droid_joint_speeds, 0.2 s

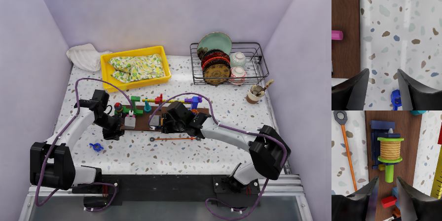R joints 51 87 54 -18 1 -45, 259 -26 95, 40 47 -78, 89 -2 45, 28. L joints -9 77 51 -59 29 78, 213 217 87, 0 -50 -86, -100 -3 2, 47. Camera -159 8 966, 49 -1 -87, 0 -100 1

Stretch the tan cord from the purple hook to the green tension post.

[-0.28, -0.24, 0.03, -0.51, -0.58, -0.14, 0.66, -0.35, -0.09, -0.19, 0.60, 0.05, -0.64, 0.45]
